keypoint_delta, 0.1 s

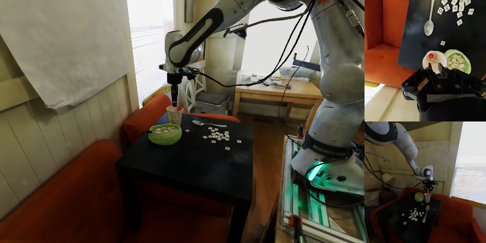R -38 380 908, 0 100 2, 1 2 -100, 28. Camera 518, 0 47 88, 100 0 0

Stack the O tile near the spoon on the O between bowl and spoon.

R549498490505500491496498500
